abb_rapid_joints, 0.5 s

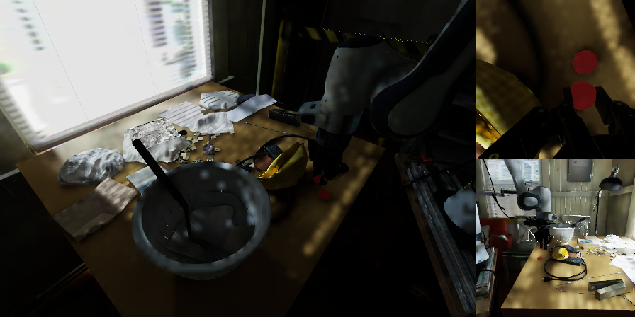R joints 10 6 -13 -159 2 164 -39, 371 -25 73, -2 0 -100, -56 83 1, 29. Camera 479 472 530, 18 -73 -65, -97 -25 1
MoveAbsJ [9.7,6.0,-13.2,-159.4,1.8,164.2,-38.6], vmax, fine, tool0;
g_MoveTo 29.3;

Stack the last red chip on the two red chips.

MoveAbsJ [4.6,13.5,-6.7,-162.7,8.2,176.3,-44.3], vmax, fine, tool0;
g_MoveTo 0.0;
